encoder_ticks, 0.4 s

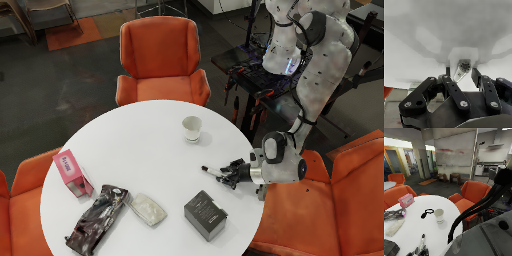R joints 64 74 -28 -84 -26 132 131, 568 275 13, 38 -66 -65, 87 50 0, 44. Camera 1001 671 972, -38 -53 -76, -82 57 1
2773,2885,1731,1096,1751,3549,3536,44

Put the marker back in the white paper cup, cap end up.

2729,2778,1752,992,1761,3638,3476,44
